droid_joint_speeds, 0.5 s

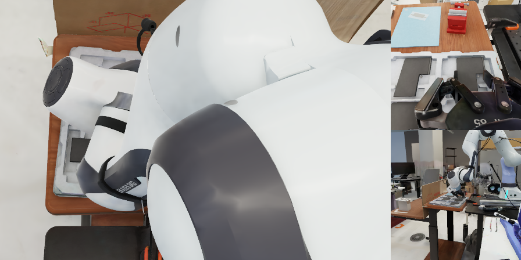R joints 16 32 3 -128 -53 123 -20, 441 14 22, -7 -70 -71, -100 10 0, 58. Camera 148 200 851, 38 -19 -91, -9 -98 16

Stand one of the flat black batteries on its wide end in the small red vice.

[0.00, 0.02, 0.00, 0.01, -0.01, 0.01, 0.01, 0.33]
